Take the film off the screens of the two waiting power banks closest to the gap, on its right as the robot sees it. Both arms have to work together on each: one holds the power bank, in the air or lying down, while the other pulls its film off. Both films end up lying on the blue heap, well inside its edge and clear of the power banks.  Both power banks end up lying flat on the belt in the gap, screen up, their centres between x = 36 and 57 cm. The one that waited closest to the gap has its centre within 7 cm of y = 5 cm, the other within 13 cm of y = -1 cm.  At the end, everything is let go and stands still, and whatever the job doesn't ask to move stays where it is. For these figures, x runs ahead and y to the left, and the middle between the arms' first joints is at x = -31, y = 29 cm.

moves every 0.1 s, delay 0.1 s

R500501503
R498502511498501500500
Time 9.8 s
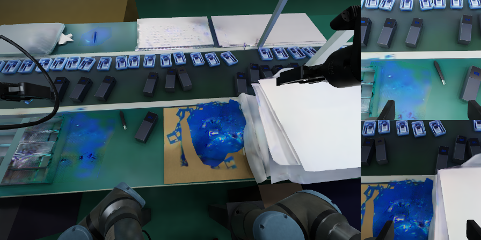C563 R576583321493586551600502509087 L403586309497588548600500506088

R497506524496501499500
R496510537493502499500
R496516549491503498500
R497523560489504498500
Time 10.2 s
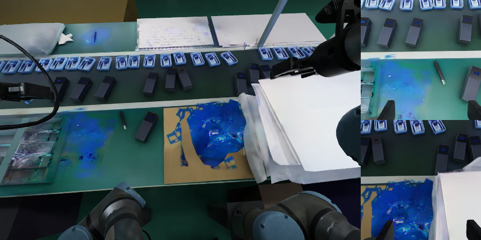C563 R575586332496590544600501507087 L403586309497588548600500506088

R499533569488504498500
R503546575487504499500
R506558579486504499500
R511569579486505500500
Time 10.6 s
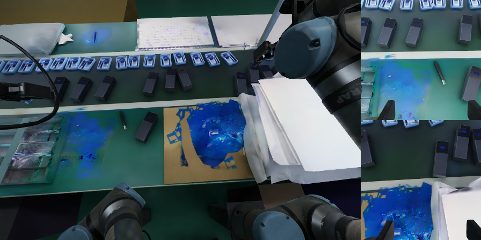C563 R575601358500596529600500501087 L403586309497588548600500506088

R516579577486505500500
R520588571486505501500
R523593564486505501500
R525595554487505501500
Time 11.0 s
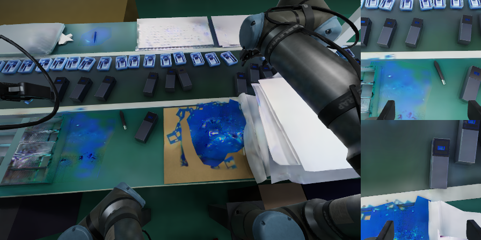C563 R580632385501599512600499495087 L403586309497588548600500506088

R526592544488505501500
R525586534490504502500
R522573525491503502500
R517557516494502501500
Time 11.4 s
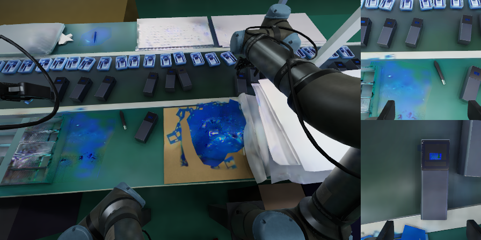C563 R589663398500600498599500490087 L403586309497588548600500506088

R511536509496501500500
R505516504
R502503502
hold
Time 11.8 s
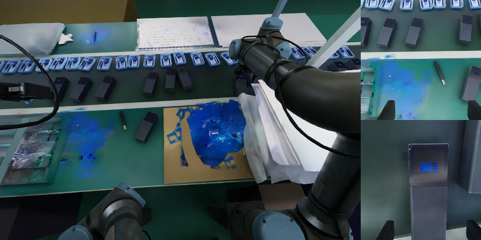C563 R591672401500600495599500489087 L403586309497588548600500506088

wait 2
R500505500
R500510499
R500513498
R500514497501499500500
R500515498
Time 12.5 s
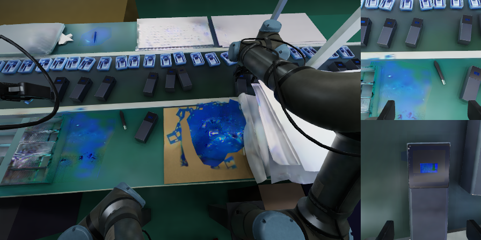C563 R591675400500600495599500489087 L403586309497588548600500506088

R500516499
R499516500
R499517499
R500514499
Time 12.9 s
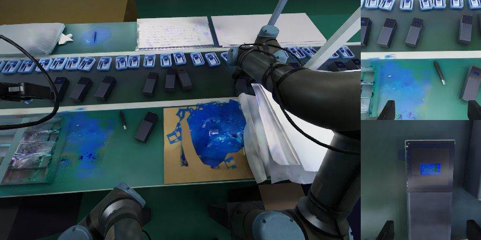C563 R591681400500600496599500490087 L403586309497588548600500506088

R500511499
R499506500
R499504499
R500502500500500500460
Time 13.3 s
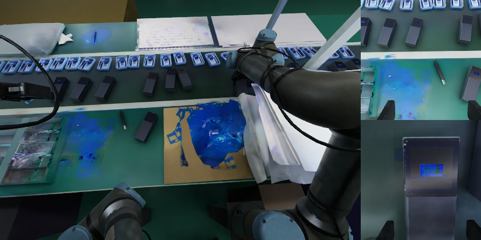C563 R591683400500600496599500490087 L403586309497588548600500506088

R500501500500500500460
R500501500500500500460
R499500500500500500460
R500500500500500500460
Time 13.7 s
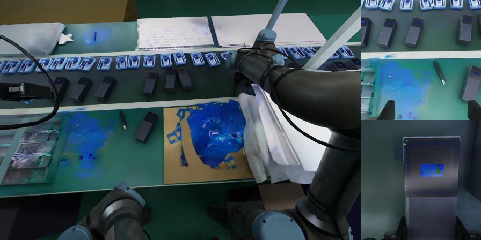C563 R591684400500600496599500490056 L403586309497588548600500506088

R500500500500500500460
R500500500500500500460
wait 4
R500491500
R500482500
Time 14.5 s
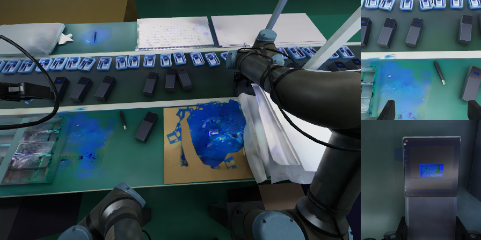C563 R591683400500600496599500490056 L403586309497588548600500506088

R492478499499495506490
R484480500499490512490
R479484499498486517490
R480485499498486516490
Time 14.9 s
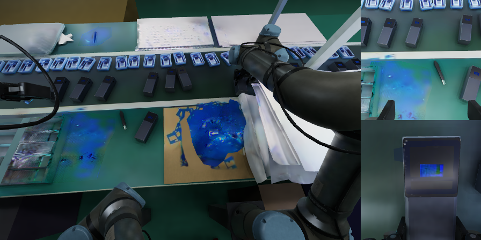C563 R587677399489599493599511500056 L403586309497588548600500506088

R480486498498486516490
R479487498498486516490
R479486498498486516490
R480486498498486516490
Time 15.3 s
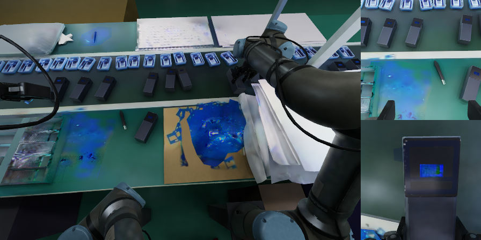C563 R579672398471595486594531516056 L403586309497588548600500506088

R480486498498486516490
R480487498498486517490
R480486498498486516490
R480486498498486516490
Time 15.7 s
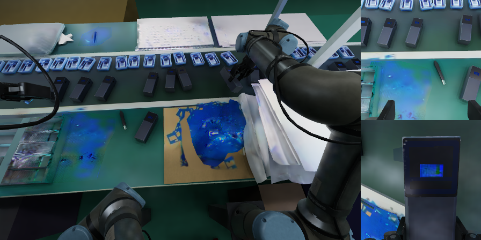C563 R572668397456586476581550530056 L403586309497588548600500506088

R487490499498491510490
R495496500499496505490
hold
hold
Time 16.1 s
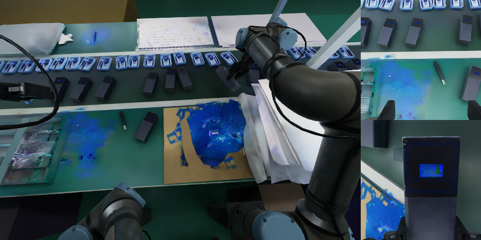C563 R569666396451582470574557535056 L403586309497588548600500506088

hold
hold
L500500500500500500460
L501500500500500500460
L501500500500500500460
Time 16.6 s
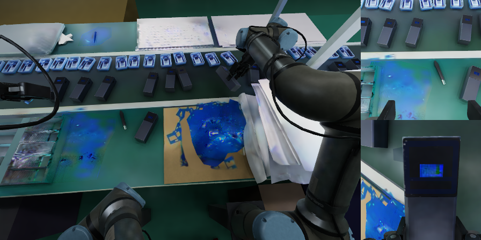C563 R569666396450582471574558535056 L403586309497588548600500506070

L501500500500500500460
L500500500500500500467
L500500500500500500474
L500500500500500500488
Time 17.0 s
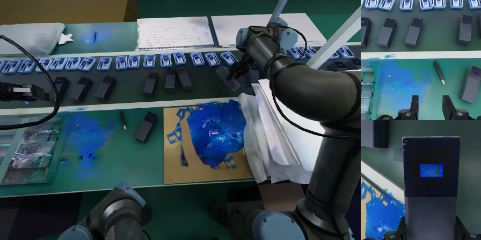C563 R569665396450582471574558535056 L403586309497588548600500506022

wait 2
L500499503
L500497511501499498500
L500494525502499496500
L502491540504498494500
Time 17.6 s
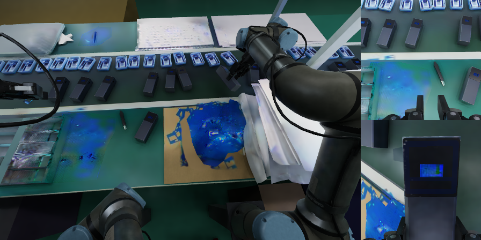C563 R569665396450582471574558535056 L403585312498587549600498507021

L505490554505498493500
L510491566505498490500
L516493578505498488500
L526497588505498486500
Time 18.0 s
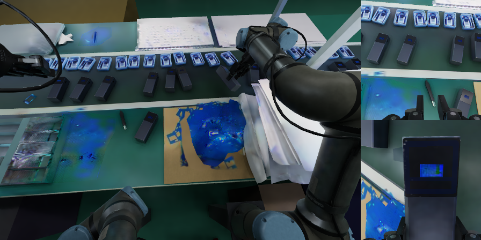C563 R569665396450582471574558535056 L406582335507584554599486509021

L538503597505497484500
L552511602504498482500
L567519604502498480500
L583528602500499480500
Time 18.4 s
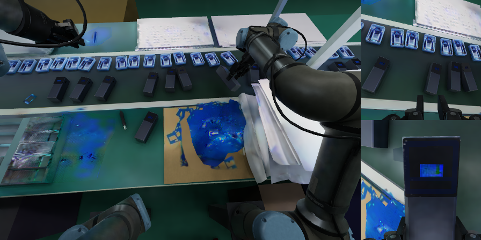C563 R569665396450582471574558535056 L422585371522578559593465511021

L599538598498500479500
L613547588497501478500
L624556576495501478500
L582537544496501486500
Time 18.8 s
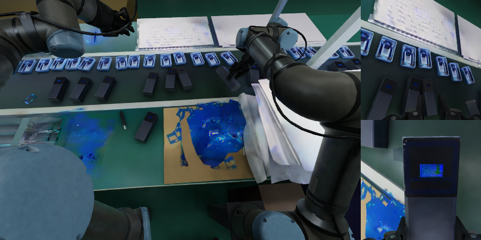C563 R569665396450582471574558535056 L460601405543570557580442512021

L587542534495501487500
L599550528494502486500
L590546524494502487500
L587546514493502488500
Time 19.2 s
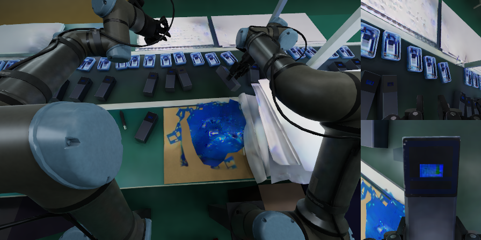C563 R569665396450582471574558535056 L494618417556565551569430515021

L594550506492502488500
L625570501489504485500
L611565491490504487500
L595558484491503489500
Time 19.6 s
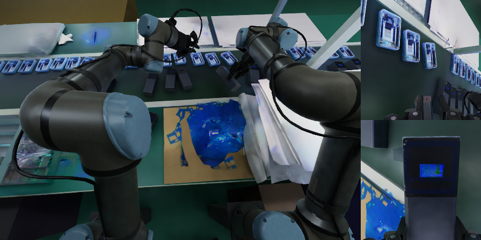C563 R569665396450582471574558535056 L529638418567561542558421520021

L577548482492502492500
L557537484493502494500
L534523489496502496500
L515510495
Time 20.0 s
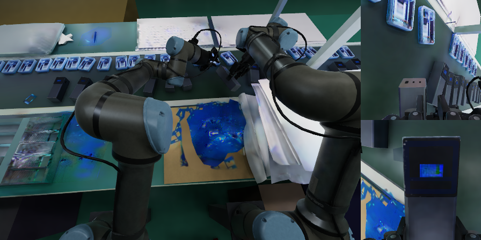C563 R569665396450582471574558535056 L552652413573558536552418526021

L504503499
hold
hold
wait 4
L504503501
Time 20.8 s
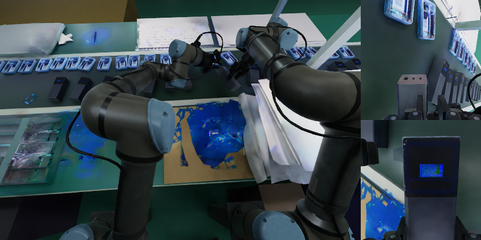C563 R569665396450582471574558535056 L554653413574557535551418525021

L508505502
L511508504
L511507504
L508506504
L505503502
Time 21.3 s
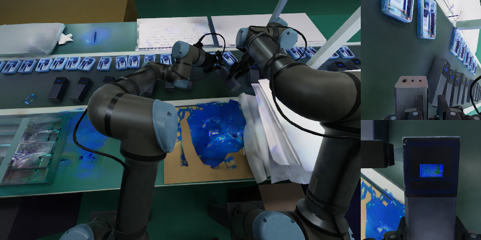C563 R569665396450582471574558535056 L557655414574557535551418525021

L502502502
hold
L501501501500500501479
L500500500500500501479
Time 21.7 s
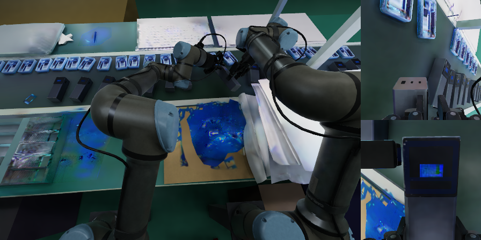C563 R569665396450582471574558535056 L558656414574557535551418525021

L500500500500500500480
hold
hold
hold
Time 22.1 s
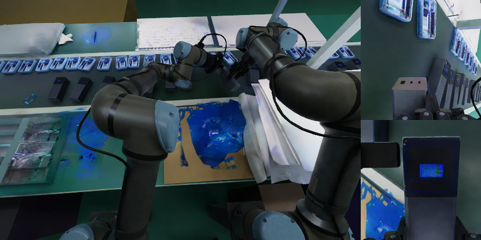C563 R569665396450582471574558535056 L558656414574557535551418525002

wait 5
L500498500
L502496501
L502492501
L503489502
L498487500
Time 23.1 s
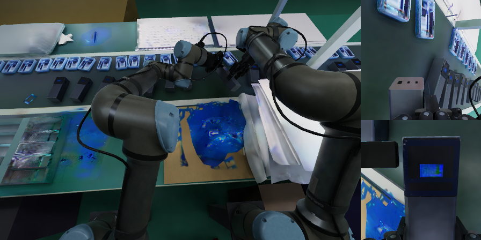C563 R569665396450582471574558535056 L559655415574557535551418526002

L495482498
L484476493
L476474490
L466468486
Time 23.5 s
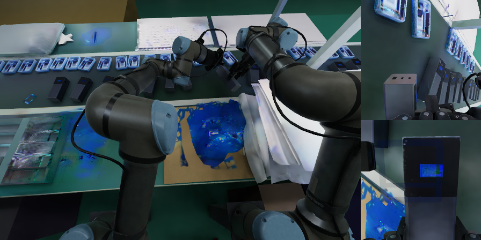C563 R569665396450582471574558535056 L555647413574557535551418526002

L462466483
L460465483
L463467484
L477479491
